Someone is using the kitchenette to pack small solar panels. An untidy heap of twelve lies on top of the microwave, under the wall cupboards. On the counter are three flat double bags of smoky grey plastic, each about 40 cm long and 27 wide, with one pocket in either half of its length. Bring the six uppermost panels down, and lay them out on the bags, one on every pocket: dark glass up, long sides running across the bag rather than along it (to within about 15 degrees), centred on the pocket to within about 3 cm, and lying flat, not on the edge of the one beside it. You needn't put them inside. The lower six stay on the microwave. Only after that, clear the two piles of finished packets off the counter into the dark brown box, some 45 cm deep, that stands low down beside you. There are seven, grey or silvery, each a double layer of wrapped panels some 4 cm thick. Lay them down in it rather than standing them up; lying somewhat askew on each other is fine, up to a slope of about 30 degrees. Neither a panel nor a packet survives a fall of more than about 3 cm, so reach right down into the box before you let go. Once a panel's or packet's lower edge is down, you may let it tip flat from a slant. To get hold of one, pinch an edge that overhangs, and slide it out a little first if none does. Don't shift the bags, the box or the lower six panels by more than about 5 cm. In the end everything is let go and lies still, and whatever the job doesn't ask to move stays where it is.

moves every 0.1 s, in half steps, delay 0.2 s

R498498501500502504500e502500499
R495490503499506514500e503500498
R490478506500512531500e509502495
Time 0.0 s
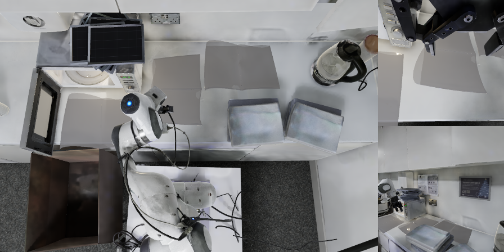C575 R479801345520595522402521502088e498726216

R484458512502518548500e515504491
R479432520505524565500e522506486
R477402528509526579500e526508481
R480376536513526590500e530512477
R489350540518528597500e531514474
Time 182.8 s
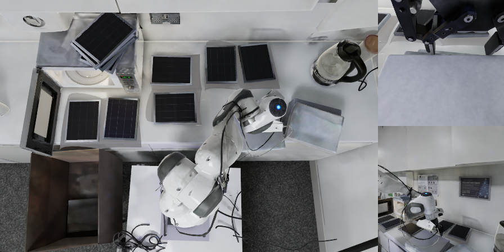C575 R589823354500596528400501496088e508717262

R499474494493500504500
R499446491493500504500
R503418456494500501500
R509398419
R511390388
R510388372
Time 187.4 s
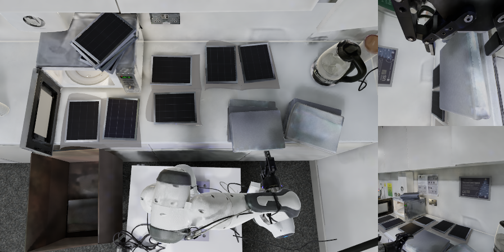C575 R591807298495539592498408539088e494717247

hold
hold
hold
hold
hold
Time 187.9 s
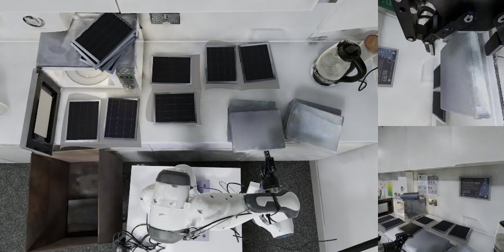C575 R591807298495538592499407538088e493717247

hold
hold
hold
hold
hold
R502522503513496502500
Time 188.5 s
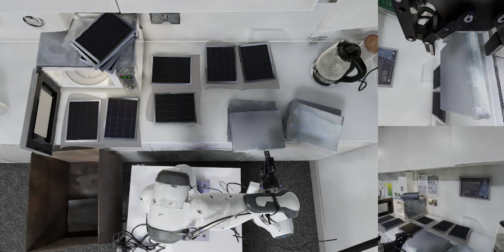C575 R591807297496538592498408538088e494717247

R506544506525492503500
R510564508540486504500
R516580507545482505500
R525588506547480504500
R533590503547480504500
R531578523539482502492
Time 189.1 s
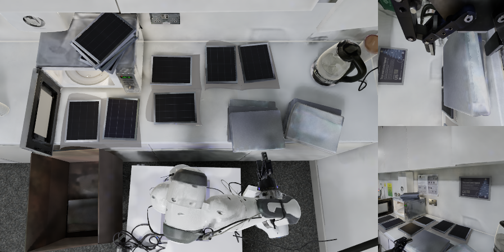C575 R590813299491522597500402522088e508717247

R525566541533484501492
R516542553522488498485
R509520560515492498491
R503502559510494496493
R500492554509496495500
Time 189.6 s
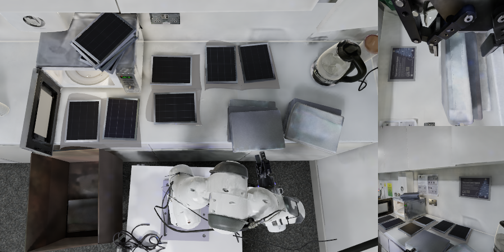C575 R591826305484503599502400503074e538723253

R501492544506498494500
R500496535504498495500
R500498523
R501500513
R503500508
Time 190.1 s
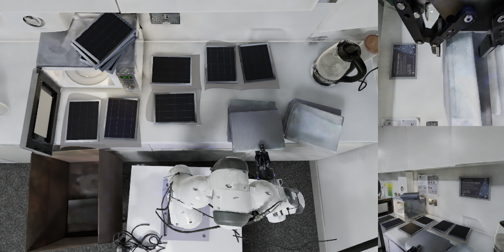C575 R591826313482500598502400500070e540724256

R503500505
R503500505
R502502503
R502502503501500497460
R501502502501500497460
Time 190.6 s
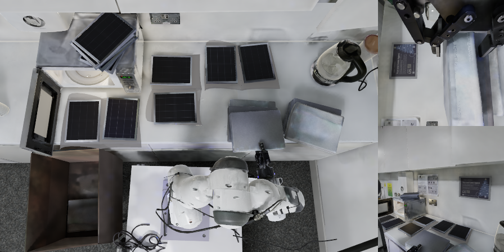C575 R591825314482500598502400500070e540724256

R500500500502500499460
R501500497500500500460
R501502497500500500460
R501506497498500501460
R501506497498500501460
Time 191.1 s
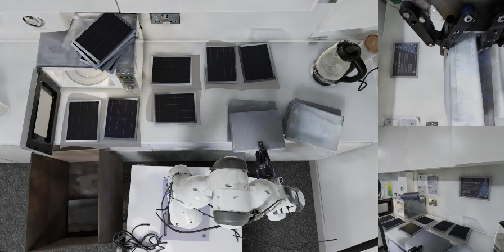C575 R591825315482499598500400499044e540724256

R501506497498500501460
R501506497
R501506497
R501506497
R501504497
R501490497
R501476497
R498454497
R495432496
R490414495
R483398492
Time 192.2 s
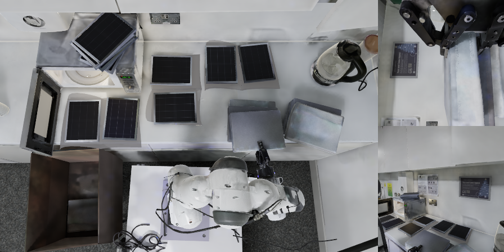C575 R591825315482500598500400500044e539724256

R461392513504496500490
R439386535507490500490
R431392545510486501490
R420394557507482500490
R416394561507480500490
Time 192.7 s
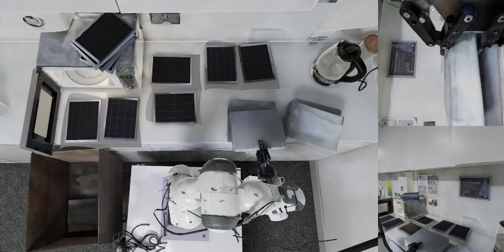C575 R589819316481505598499400505044e530720254

R423400554507482500490
R419396552507482500490
R416392550506484501490
R422396541507484503490
R416392543508484502490
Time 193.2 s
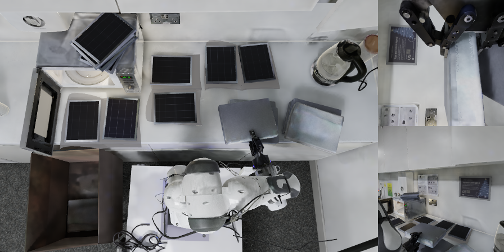C575 R579812325472508596498400508044e518717253

R411390543508482502490
R419396536508484502490
R409390540506482501490
R400384540506482501490
R387376542506480501490
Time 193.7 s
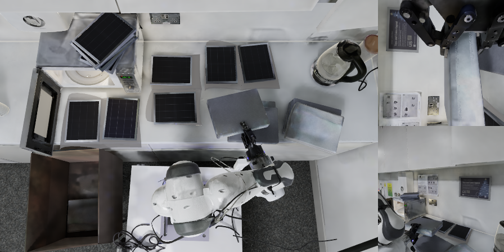C575 R567805333464511593497401510044e505716251

R408390531507484500490
R405388528507484500490
R401386526508484502490
R390380528507482503490
R409392521509486504490
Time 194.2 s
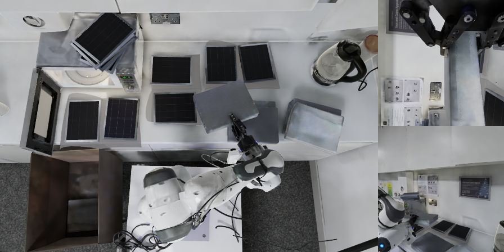C575 R553795339455515588494401514044e490718247

R403388518509486504490
R397382516510484505490
R386374517510482505490
R404386512513486506490
R398382509513484506490
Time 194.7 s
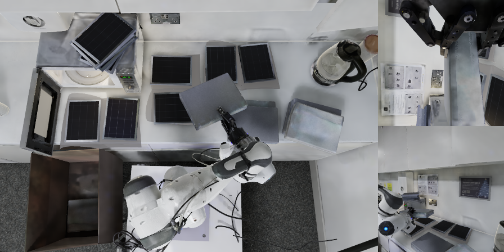C575 R539787343448520583490402518044e476722241

R389378503511482507490
R407390501512484509490
R397386500512482509490
R387382497512480509490
R405392495512484509490
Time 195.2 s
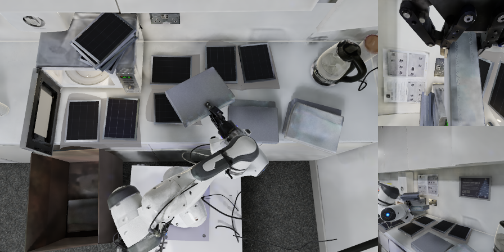C575 R526779345443523579487403519044e465729235

R395388494512482509490
R418400492512486509490
R435412491514488510490
R454422491515490512490
R464428492515492512490
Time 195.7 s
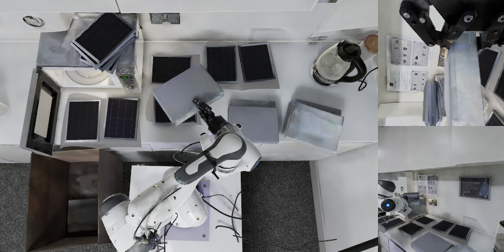C575 R514771346439526575484403520044e458735230

R469430491516492514490
R470430493515492512490
R473438491512492512490
R483454492507494507490
R492470495505496504490
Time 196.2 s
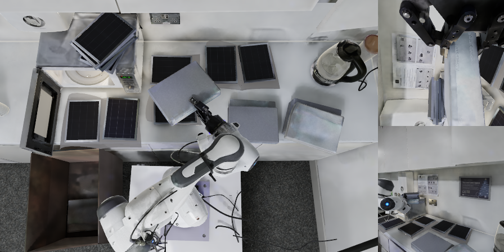C575 R511767345436521574486402516044e456737228

R500486500
R504498502
R505504504
R505504504
R505504504
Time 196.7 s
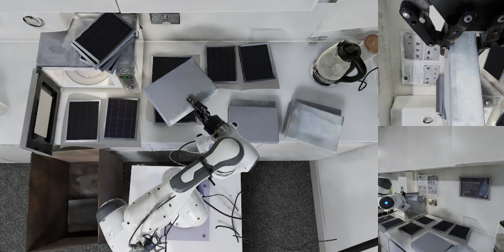C575 R508762344434517574488401512044e456739226

R504504502
R502502503
hold
hold
hold
hold
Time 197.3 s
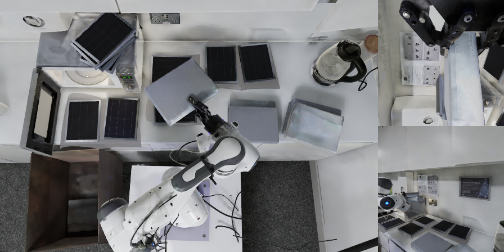C575 R509762345434517573489401513044e457738226

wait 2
R476502499498488497490e511494495
R420502488490456492490e550470486
R354504465483416487490e604440483
R314508434476380484490e656414493
R318512410472362485490e685402522
R360512403471368487490e682404552
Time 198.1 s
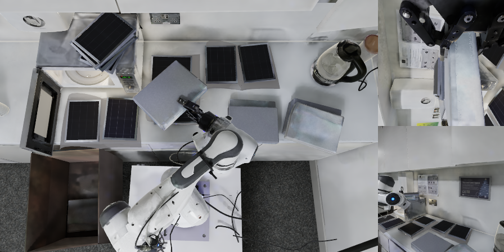C575 R495762341420523555482403514044e462735225

R423508425477400493490e645424568
R478504460485440498490e594448562
R509500485491472501490
R520498490496488500490
R516496488497494499490
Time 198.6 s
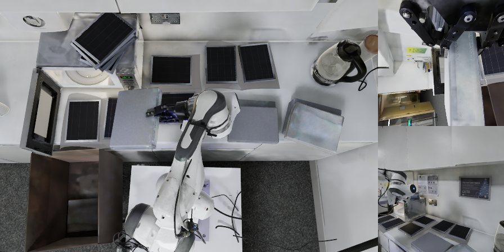C575 R470764328406533491466406510044e486723227

R510498482499494498490
R505500481499494498490
R504500483
R501500490
R500500496
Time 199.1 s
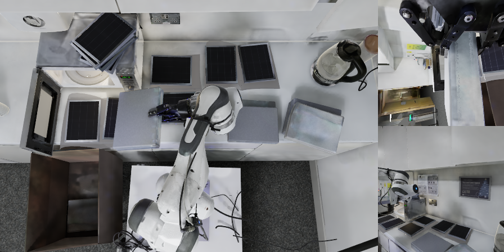C575 R472763327406533488466406510044e489721230

hold
R497502499e502500499
R490504499501496497490e507498500
R479508501500490496490e515496505
R467514504499484491490e526492512
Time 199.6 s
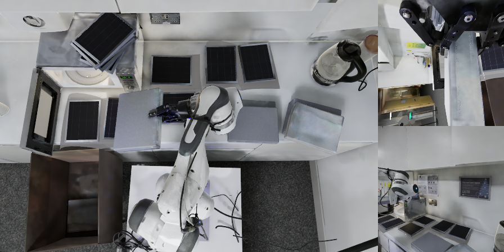C575 R472763326407533486466407510044e489721230

R454520510497478488490e537488522
R441528515497472483490e546484533
R427534519497466480490e553480547
R413538519496462479490e553480559
R399542515497456476490e550480570
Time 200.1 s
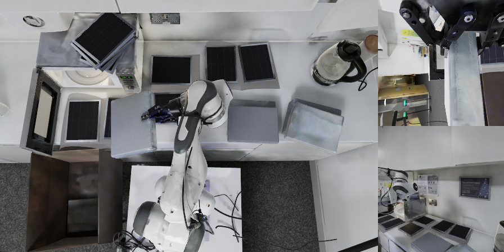C575 R465766324411538474459409504044e494720231

R386546509500452474490e543480581
R370550503504450472490e531484589
R357552492505446471490e518486594
R344554479510444470490e504490598
R334556464514442473490e488494599
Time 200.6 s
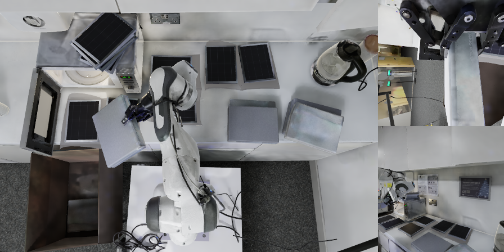C575 R445774322430550449448415488044e502717242

R325558448518440475490e470498596
R320558430521440477490e454504589
R316558411523438481490e439508580
R316558393526438484490e424512568
R321558373528440488490e416516554
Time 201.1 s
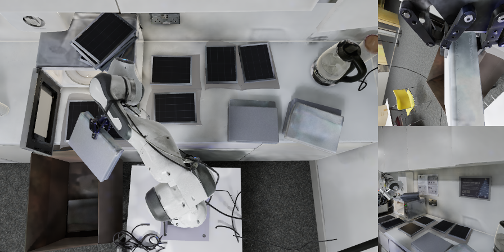C575 R414785310464564433447426458044e500716257

R327556357528442492490e409520540
R341552345528442497490e408522526
R353548334526444500490e409524512
R369544329525448503490e410526499
R382542328524452504490e413526485
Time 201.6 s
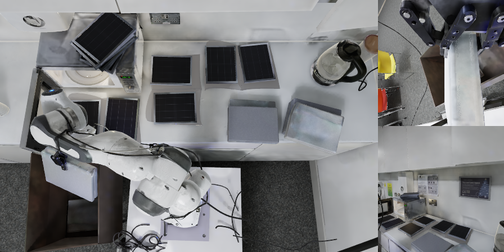C575 R383796281496577436467438428044e486719264

R398540330523456507490e419526475
R412534343520462509490e428526471
R429528363515468509490e442522470
R443520389514474510490e454520475
R456512417511480510490e466516479
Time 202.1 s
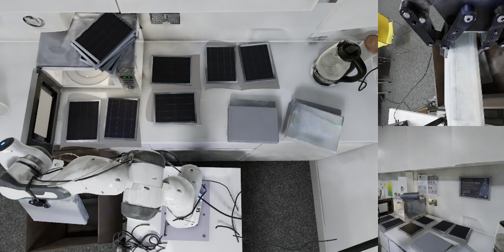C575 R366805246514584447494447415044e472723261

R466504448510488508490e477510486
R473496475507494507490e489506493
R479492492504500507490
R481490500504502507490
R485490498503502505490
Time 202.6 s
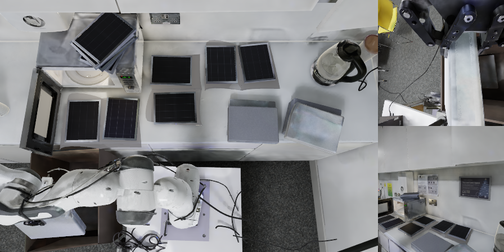C575 R361809232518586453505451413044e466726258

R486492497503502505490
R485492495503500505490
R487494494
R491496494
R495498496
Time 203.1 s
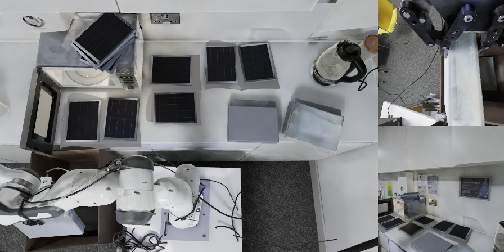C575 R360808233517587453505452413044e466726258

hold
hold
hold
hold
hold
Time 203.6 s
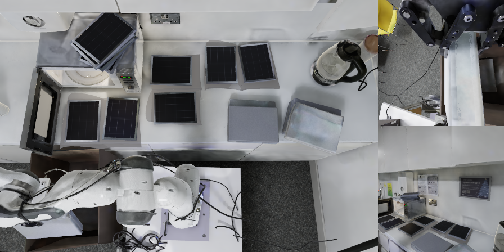C575 R359808232516587454506453412044e466726258

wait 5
R501530497
R501560497
R502574496
R507590496
R510598494
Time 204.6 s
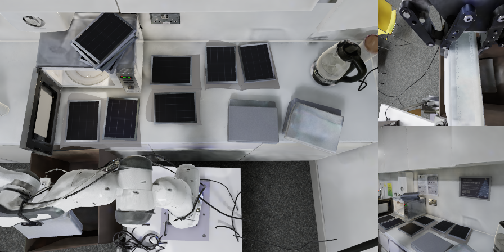C575 R358811232516587454505453412044e465727258

R511586495
R513586494
R514588492
R514578492
R514584489
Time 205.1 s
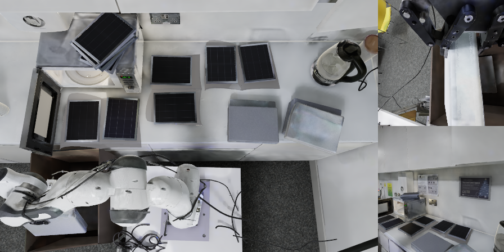C575 R357828232516587454504453412044e460730258

R514588489
R514578489
R515582486
R515586486
R515578486
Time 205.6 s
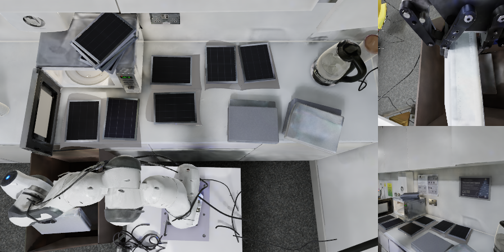C575 R357844232516588455505454411044e455733259

R517582485
R517586485
R517578485
R518582487
R518586487
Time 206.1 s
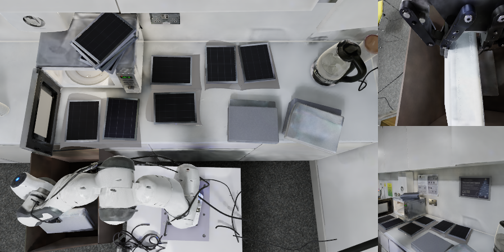C575 R357860231516588455505454411044e449739259

R516578488
R516582488
R516586488
R513578487
R513582487
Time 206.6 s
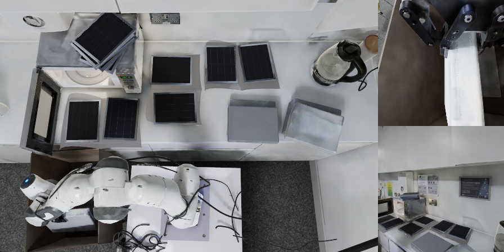C575 R358875231516588455505454412044e442745260

R509586488
R508578486
R506582487
R508588486
R508578486
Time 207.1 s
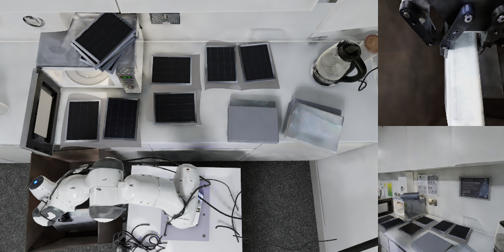C575 R359891230516588455504454412044e436754260

R509584480
R509586473
R509578473
R510574478
R509570485
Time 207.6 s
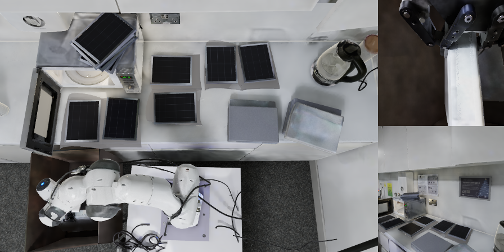C575 R358906228516588454504453412044e431764260

R510558489
R509550492
R510536494
R511524491
R514514492498496501519
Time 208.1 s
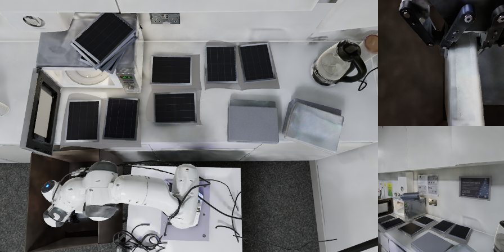C575 R358918227516588454504453412044e427773260

R514508492498496501519
R516504492498496501519
R522508494500496500512
R527522514499496498513
R529534532499494498510
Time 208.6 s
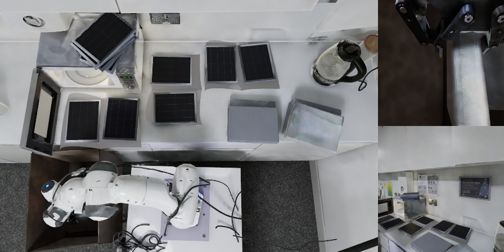C575 R356919227514587454504453412062e426775260

R528550546501494497517
R526562554501496497509
R524574554500496496513
R521582548500496496505
R520588537500496496500
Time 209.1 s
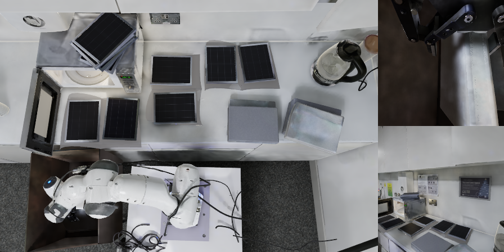C575 R356923233514588454505453412084e426778262

R520592528500494496500
R520598513498494497500
R522602498498492497500
R523580476498492497500
R524558462500492496500
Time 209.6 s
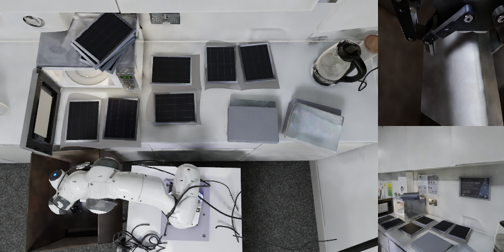C575 R356935241513588454504453412088e424787265

R521536461500492496500
R517520466501492497500
R518510487501494497500
R518504506501496497500
R520494518500496496500
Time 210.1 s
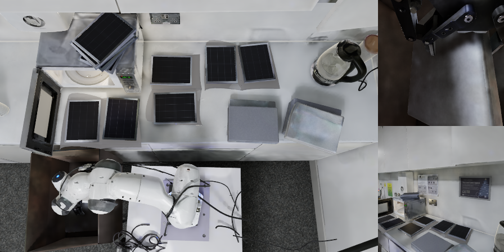C575 R356942239513587453505452412088e424794265

R520486525500496496500
R522460524500494496500
R525438518501492494500
R532400502501498494500
R543374494503502493500
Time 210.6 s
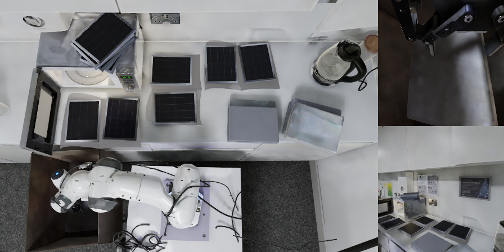C575 R354939242512587453504452412088e424792266

R559356492502508492500
R569344493501514490500
R579342503501516490500
R586344510501518490500
R593348520500518488500
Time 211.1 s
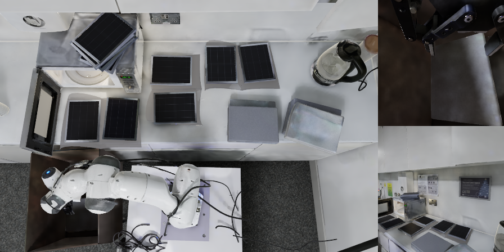C575 R351915241508587452501452412088e428773266

R596352526500518488500
R600356532498520489500
R601358539498520489500
R606362545499520491500
R607366551499520491500
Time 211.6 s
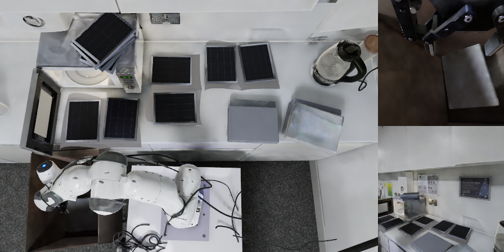C575 R356886244504586450491450414088e440749266

R608372558497522492500
R609376559496522490500
R612380563495522491500
R611384565495522491500
R611388565494522494500
